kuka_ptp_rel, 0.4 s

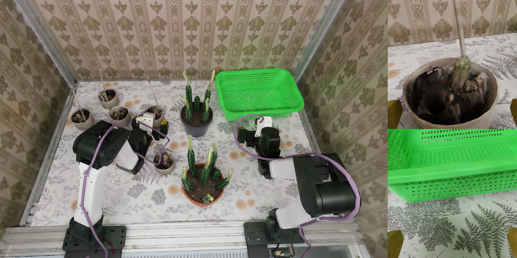R joints 4 90 22 43 5 4, 382 -290 80, 90 -2 -44, -4 -100 -2, 93. L joints -23 130 41 81 -10 -1, 463 138 50, 97 -22 -14, -22 -98 -1, 93. Camera -91 -12 840, 54 -3 -84, -3 -100 2

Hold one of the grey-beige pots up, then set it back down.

L: PTP_REL {A1 0.23, A2 2.69, A3 3.92, A4 0.06, A5 -0.18, A6 0.10}
